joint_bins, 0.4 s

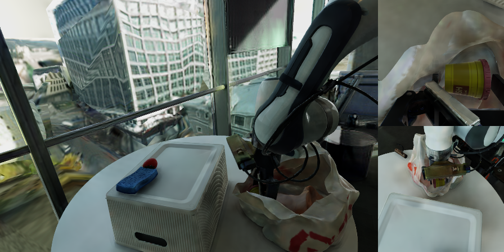R joints 2 16 1 -143 9 164 118, 489 32 78, 7 7 -100, 83 -55 2, 68. Camera 175 449 498, 80 -50 -34, -56 -82 -11

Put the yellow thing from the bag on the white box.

128 129 128 129 128 128 128 204
